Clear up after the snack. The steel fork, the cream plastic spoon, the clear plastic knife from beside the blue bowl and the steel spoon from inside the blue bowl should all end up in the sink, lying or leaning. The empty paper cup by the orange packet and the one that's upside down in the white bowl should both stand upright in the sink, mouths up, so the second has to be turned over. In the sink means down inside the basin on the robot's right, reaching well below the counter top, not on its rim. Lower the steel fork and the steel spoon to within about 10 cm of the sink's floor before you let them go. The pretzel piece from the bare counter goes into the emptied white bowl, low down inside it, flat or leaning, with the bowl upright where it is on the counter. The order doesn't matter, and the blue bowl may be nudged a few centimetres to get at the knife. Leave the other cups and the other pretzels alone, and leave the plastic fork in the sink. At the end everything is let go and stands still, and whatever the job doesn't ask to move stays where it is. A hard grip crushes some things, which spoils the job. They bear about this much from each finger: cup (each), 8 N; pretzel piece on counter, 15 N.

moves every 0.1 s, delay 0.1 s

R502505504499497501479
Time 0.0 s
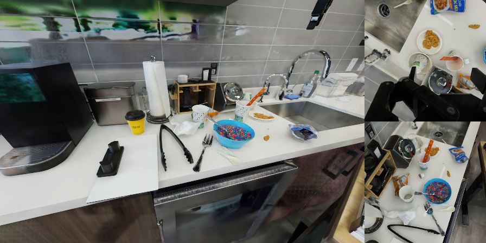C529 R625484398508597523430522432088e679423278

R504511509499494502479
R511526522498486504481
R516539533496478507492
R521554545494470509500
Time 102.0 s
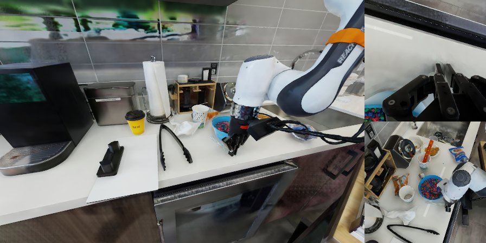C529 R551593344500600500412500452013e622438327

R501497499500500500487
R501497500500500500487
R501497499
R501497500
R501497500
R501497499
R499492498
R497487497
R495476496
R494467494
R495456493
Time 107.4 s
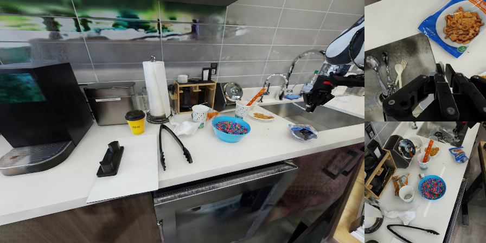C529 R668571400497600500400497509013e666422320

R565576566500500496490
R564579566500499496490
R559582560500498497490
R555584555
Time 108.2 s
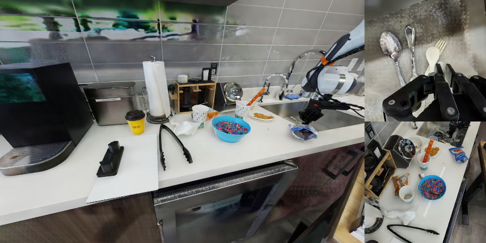C529 R700611423498600498400498509013e675452363

R523564514
R517550513
R511532512502500498490
R507519512502500498490
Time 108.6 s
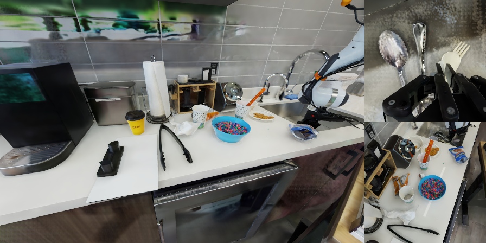C529 R705625424498600498400499509013e680464370

R505511511503499498523
R505508509502499498523
R505508506502499498522
R505509505502499498513
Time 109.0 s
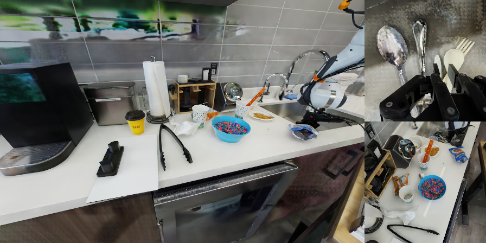C529 R705626426498600499400499509027e680466371

R505509504
R505509504
R504509504
R503508503
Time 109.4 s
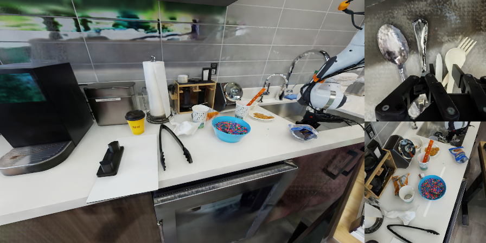C529 R706627426499600499400499509035e681467371

R502505502
R501502502
hold
R500498501
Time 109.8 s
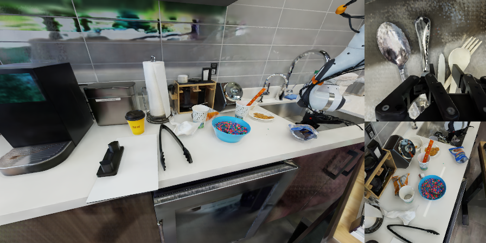C529 R707629427500600500400500508035e681469372

R499498500
R499498498
R499498498
R499498498
R499498498
R499498498
R499498498
R500498498
R500498498
R500498498
R499498498
R499498498
R499498498
R500498499
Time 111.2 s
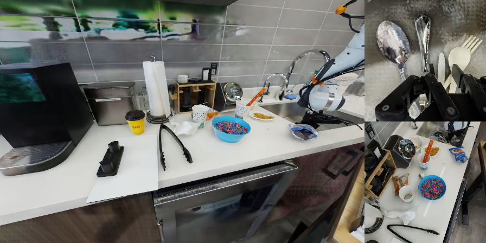C529 R707629427500600500400500508035e681469372

hold
hold
hold
hold
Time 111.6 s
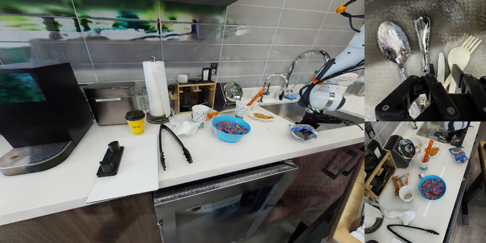C529 R707628427500600500400500508035e680467371

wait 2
R497492499
R494482498
R485458496
R477437493
R466421488
R458412481499500500500
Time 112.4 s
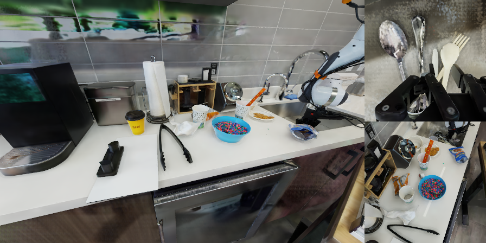C529 R703619427499600501400499507035e678460368

R449413473498498499500
R444416466498497499500
R441421463499497499500
R440424462500497499500
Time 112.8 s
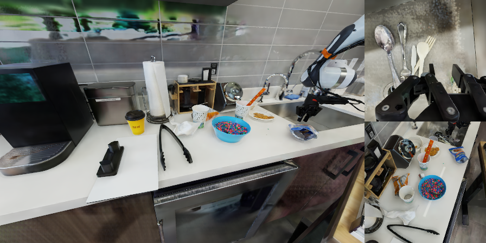C529 R689595423499600500400499502035e669441354

R438429462500497499500
R436434462500497500500
R432442462500497500500
R429449463501496500500
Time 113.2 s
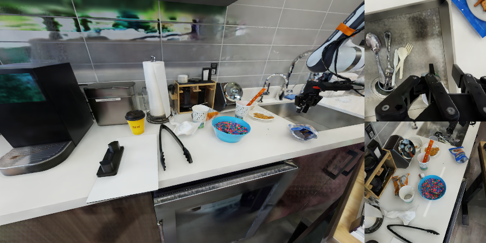C529 R670576413500600499400500495035e663427334

R424459463501496500500
R420467463501496500500
R415474463501496500500
R413478464501495500500
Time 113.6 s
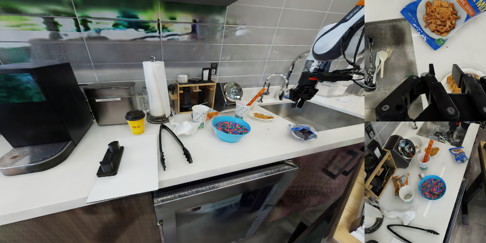C529 R648565402500600499401500488035e662421317

R412481465501495501500
R412482465501495501500
R412482467500496501500
R411483469500496501500
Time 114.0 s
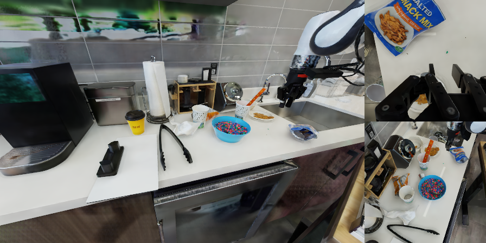C529 R623560390501600500402501479035e661420309

R408484476500496501500
R405485483499497501500
R402488495498497502500
R400493504498498501500
